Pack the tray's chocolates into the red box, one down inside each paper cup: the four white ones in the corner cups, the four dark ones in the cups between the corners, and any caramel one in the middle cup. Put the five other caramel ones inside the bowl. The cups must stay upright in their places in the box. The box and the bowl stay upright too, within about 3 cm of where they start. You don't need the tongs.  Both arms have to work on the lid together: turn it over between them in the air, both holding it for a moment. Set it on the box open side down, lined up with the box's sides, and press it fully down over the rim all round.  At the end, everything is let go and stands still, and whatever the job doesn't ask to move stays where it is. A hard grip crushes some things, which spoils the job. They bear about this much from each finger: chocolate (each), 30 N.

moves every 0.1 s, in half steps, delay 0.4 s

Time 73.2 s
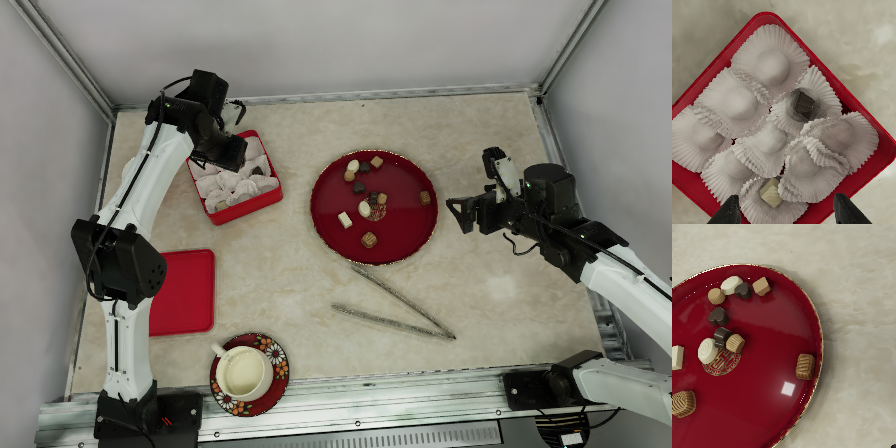C567 R567685345456564563589520542090 L448697372509596528594501467050

L589502482504506496500
L590504478504506496500
L590508478504506496500
L588510478504506498500
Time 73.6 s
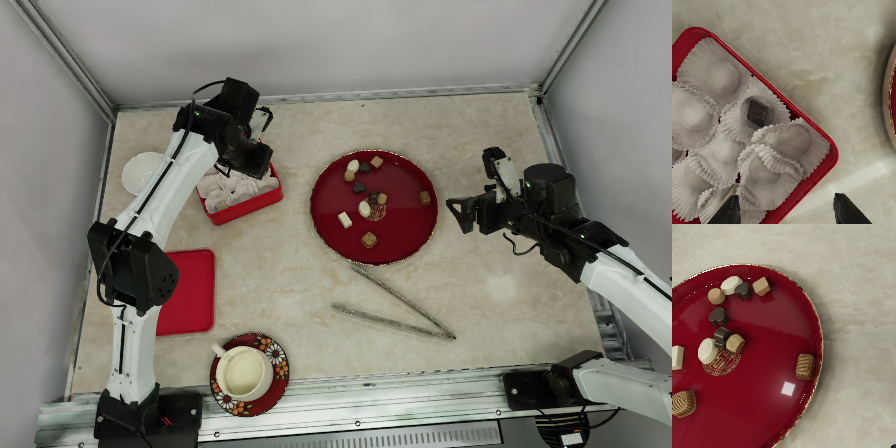C567 R567685345456564563589520542090 L461697368511595528592501461050

L588514474502508498500
L590520470502508498500
L586522472502506498500
L586526470502508498500
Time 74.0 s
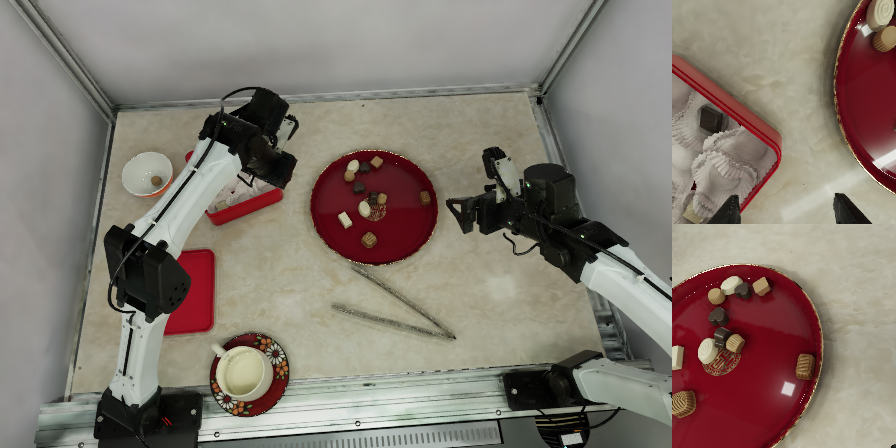C567 R567685345456564563589520542090 L474697363514595528590500456050

L587532466502508498500
L583538466500508500500
L583544460500508500500
L581548455498510502500
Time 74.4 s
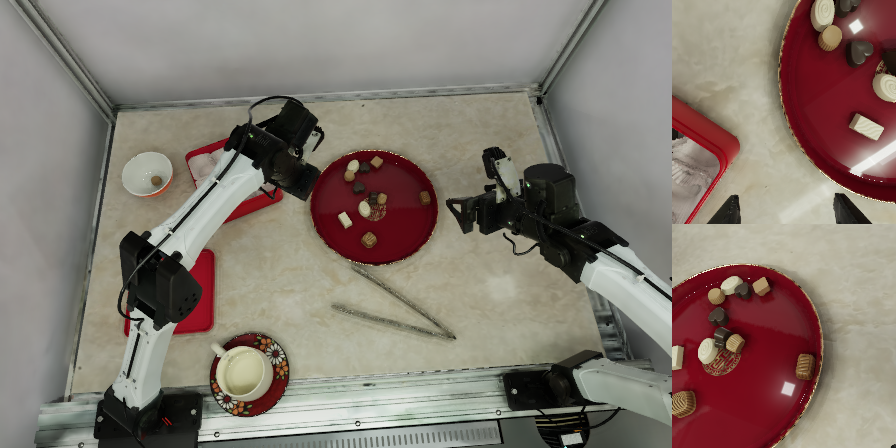C567 R567685345456564563589520542090 L486697357517595528587499450050

L577554457498510502500
L575560453496510504500
L573570455496510506500
L569576457493508508500
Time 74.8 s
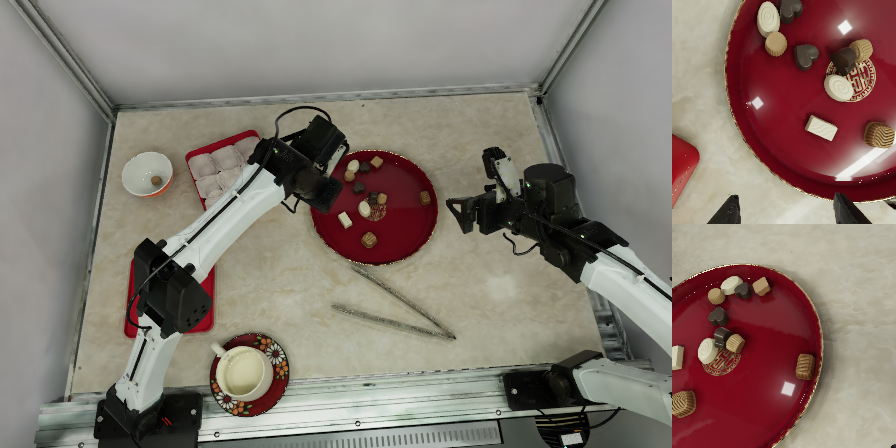C567 R567685345456564563589520542090 L497697350520594528583499444050

L552576470493506508500
L542576475491504509500
L533566484493502508500
L535560484495502508500
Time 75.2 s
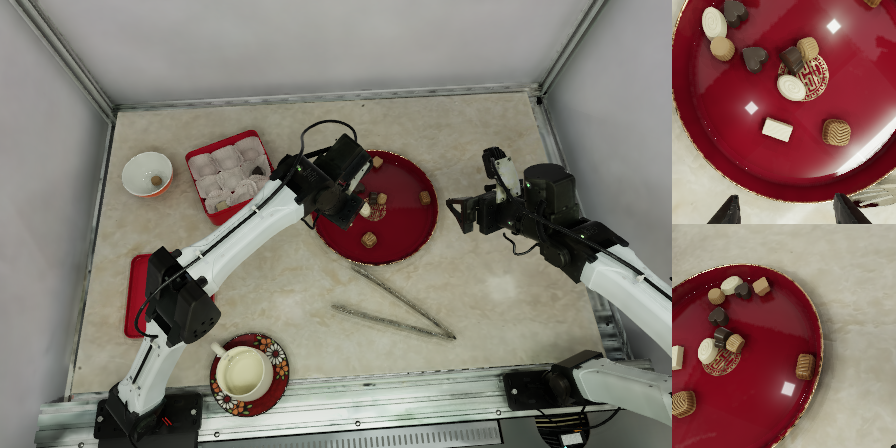C567 R567685345456564563589520542090 L508699342523594527578498438050

L531558484495502508500
L531554482495504508500
L527552482493504508500
L523550486493502508500
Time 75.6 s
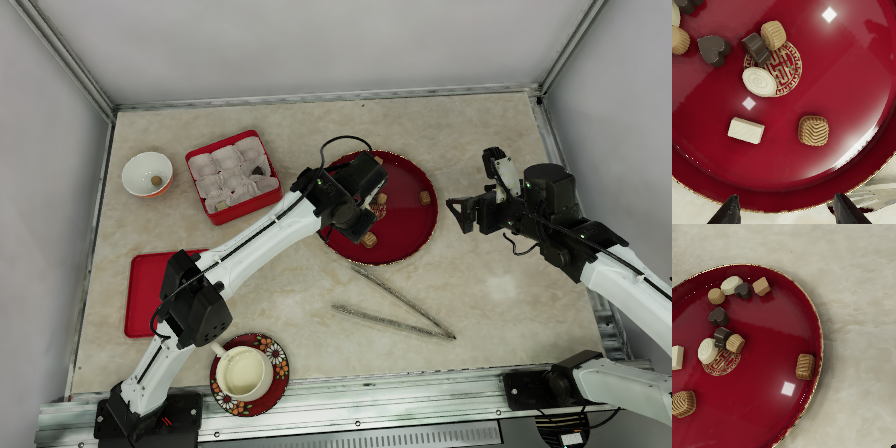C567 R567685345456564563589520542090 L512704339521595523577499436050

L519550487493502508500
L517552483493502508500
L517552483493502508500
L515548485493502508500
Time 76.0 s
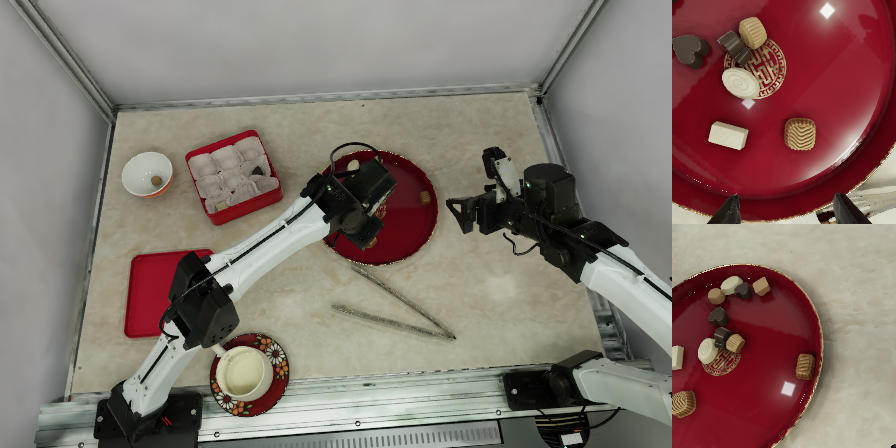C567 R567685345456564563589520542090 L515706337521595523575499434050

L513548489493500508500
L511546491495500508500
L509544493496500506500
L509542493496500506500
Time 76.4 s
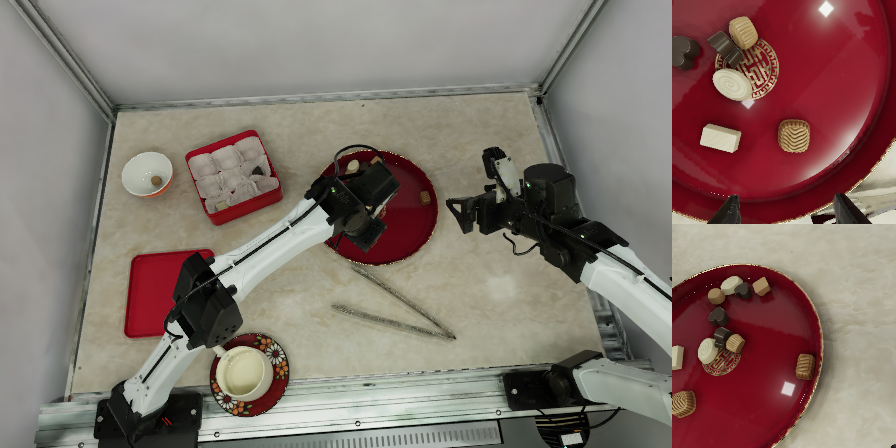C567 R567685345456564563589520542090 L517707335521595522574499433050

L509542493496500506500
L509540493496500506500
L506530496
L504510500
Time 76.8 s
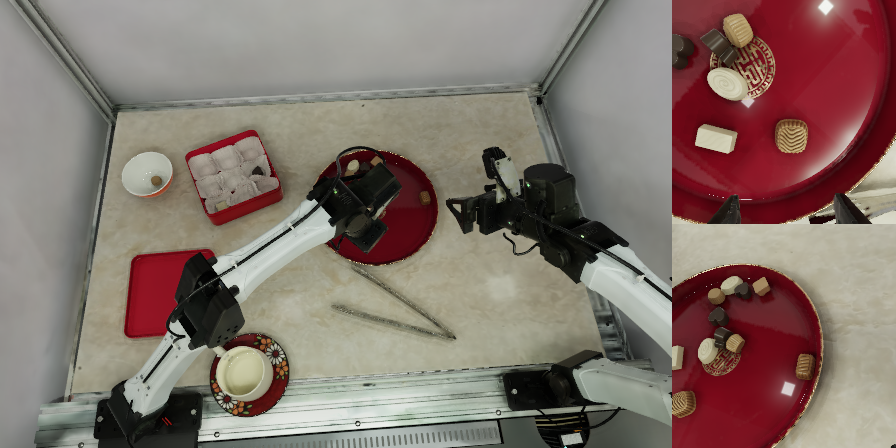C567 R567685345456564563589520542090 L517708335521596521574499433050

L504490506
L501484508
L502486506
L496494502
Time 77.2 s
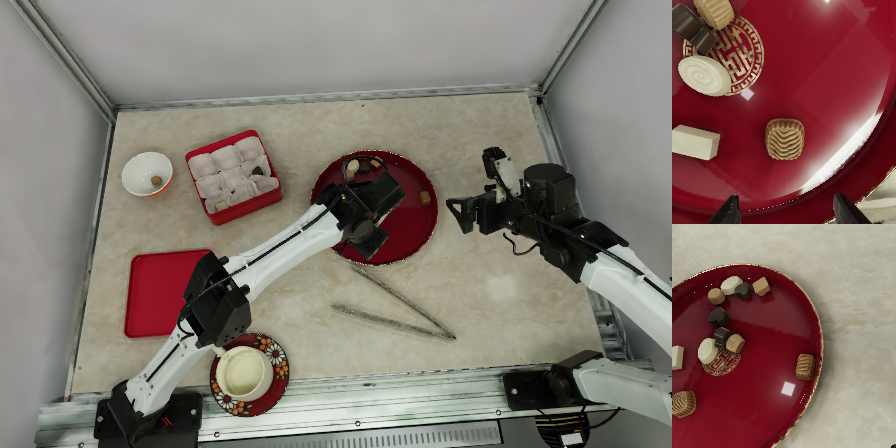C567 R567685345456564563589520542090 L517715333517597518574500432050

L496496500
L496496500
L496496500
L496498500
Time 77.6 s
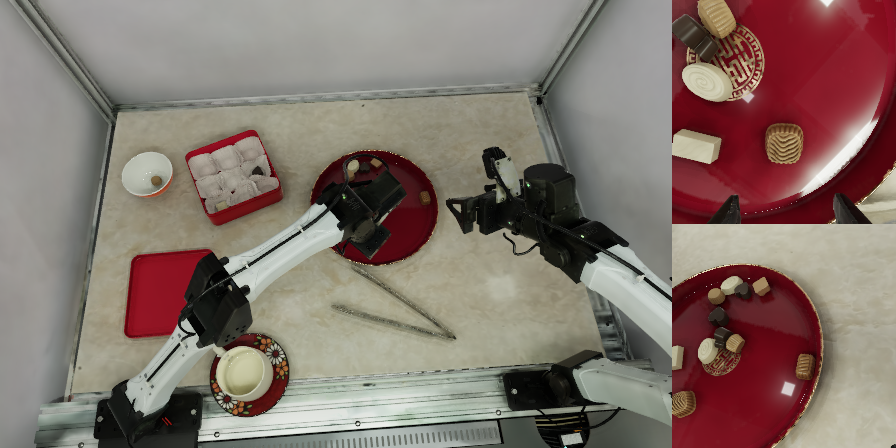C567 R567685345456564563589520542090 L518714334518596519574500433050

L498496500
L498498498
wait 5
L500496500
L500492500
L502492500
L502492500
L506514506
L509532513
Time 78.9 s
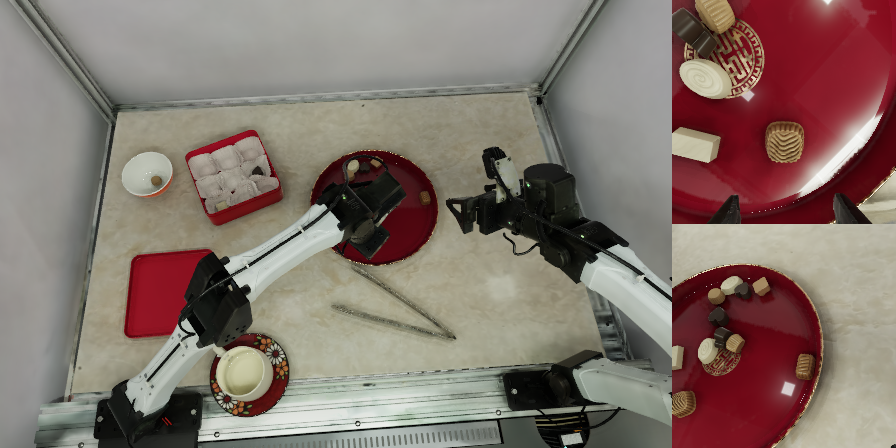C567 R567685345456564563589520542090 L518714334517597519574500433050

L511540515
L513552515
L513562513
L511572513
L507580511496500506500
L505582508496500506500
L505574508496500506500
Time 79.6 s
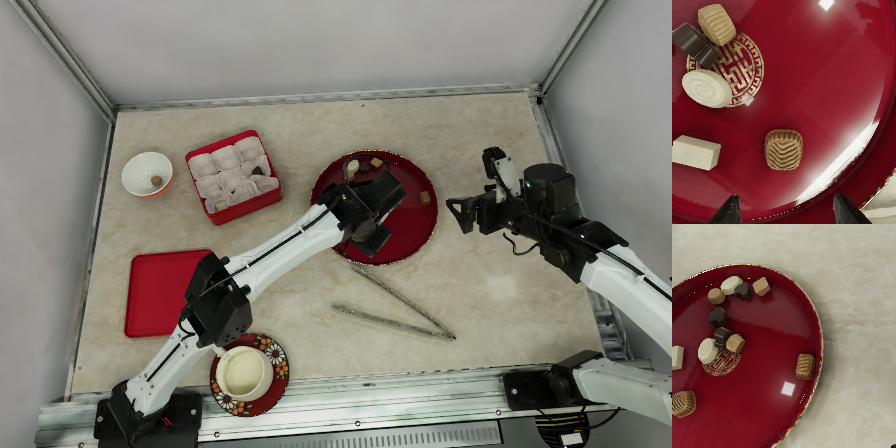C567 R567685345456564563589520542090 L520714335520596521574499433050

L507566511
L505566510
L507566511
L507554511
